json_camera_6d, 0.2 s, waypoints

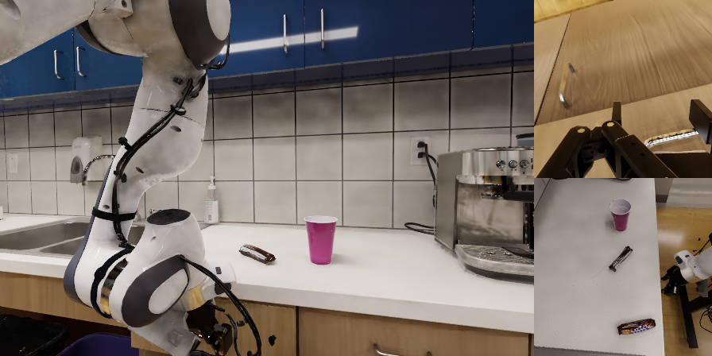R -128 376 569, 10 91 39, -89 -9 44, 64. Camera 444, -1 -100 -3
{"arm": {"position": [-0.128, 0.376, 0.569], "rotation": [-0.440, 0.394, -0.807, -0.892, -0.089, 0.443], "gripper": 0.064}}

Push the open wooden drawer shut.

{"arm": {"position": [-0.122, 0.379, 0.597], "rotation": [-0.466, 0.411, -0.783, -0.878, -0.109, 0.465], "gripper": 0.064}}
